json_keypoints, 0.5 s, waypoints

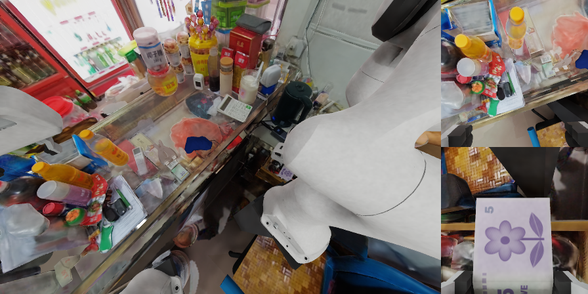R 111 -472 -120, -25 -13 -96, 89 36 -28, 63. L 325 236 361, -2 -1 -100, 1 -100 1, 78. Camera 59 -20 600, 42 -24 -88, -50 -87 0
{"right": {"points": [141.1, -456.1, -5.0, 74.5, -486.8, -108.6, 148.0, -456.8, -131.8]}, "left": {"points": [327.0, 236.9, 481.5, 325.7, 187.2, 361.8, 324.3, 285.2, 361.2]}}

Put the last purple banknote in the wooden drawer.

{"right": {"points": [123.8, -503.8, -66.5, 66.7, -527.4, -177.0, 139.1, -495.2, -191.9]}}
